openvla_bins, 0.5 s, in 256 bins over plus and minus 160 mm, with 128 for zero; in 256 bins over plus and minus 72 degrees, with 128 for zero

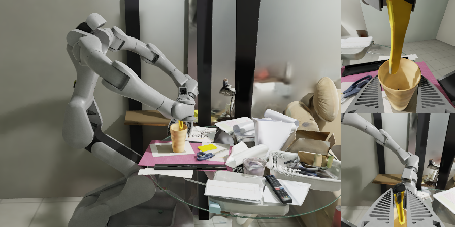R 45 -37 1882, -6 -6 100, 100 -3 6, 32. L 40 103 1944, -24 75 -62, -96 -10 25, 99. Camera 865, 0 -94 -34

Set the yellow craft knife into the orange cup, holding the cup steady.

132 179 142 128 128 128 0 128 128 128 128 128 128 125
